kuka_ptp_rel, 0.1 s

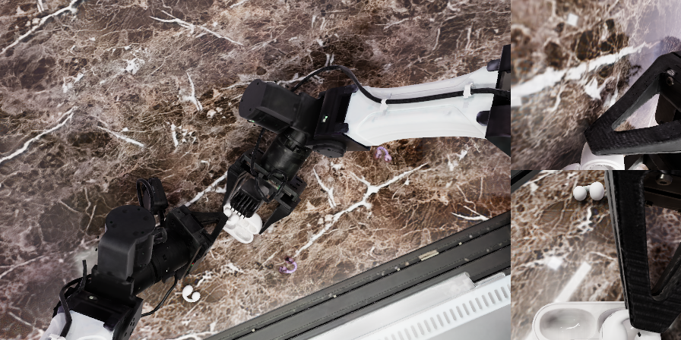R joints 56 135 83 -6 -55 -52, 197 78 16, -45 75 -49, 86 51 -1, 68. L joints -41 91 22 26 27 -77, 200 120 34, 19 -77 -61, 31 -54 78, 5. Camera 124 88 753, 17 -7 -98, -38 -93 0

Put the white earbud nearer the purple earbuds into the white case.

R: GRIP(64.2)
L: GRIP(0.4)
